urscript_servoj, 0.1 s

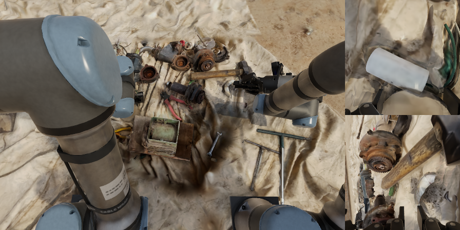R joints -101 -138 -119 4 149 19, 544 -276 59, 30 81 -50, -18 -46 -87, 21. L joints -85 -122 -128 -20 98 -5, 467 217 -5, -1 14 -99, 17 -98 -14, 79. Camera 72 0 853, 38 1 -93, 1 -100 -1
servoj([-1.7637, -2.4157, -2.0828, 0.0701, 2.6024, 0.3303]) # right
rq_move(194) # right
servoj([-1.4780, -2.1227, -2.2380, -0.3473, 1.7092, -0.0855]) # left
rq_move(25) # left

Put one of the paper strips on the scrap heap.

servoj([-1.7306, -2.4888, -2.0408, 0.1499, 2.5901, 0.3866]) # right
rq_move(193) # right
servoj([-1.4834, -2.0966, -2.2383, -0.3612, 1.7612, -0.0905]) # left
rq_move(54) # left
